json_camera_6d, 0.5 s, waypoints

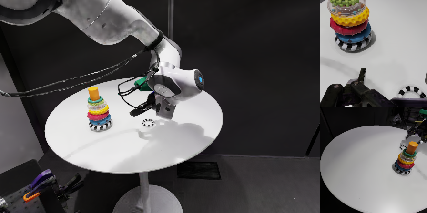R -98 15 830, -65 28 71, 59 -40 70, 88. Camera 518, -1 -87 -50
{"arm": {"position": [-0.098, 0.015, 0.830], "rotation": [-0.481, -0.872, -0.093, 0.590, -0.400, 0.701], "gripper": 0.088}}

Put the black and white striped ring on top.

{"arm": {"position": [-0.031, 0.041, 0.865], "rotation": [-0.476, -0.871, -0.119, 0.569, -0.408, 0.714], "gripper": 0.088}}
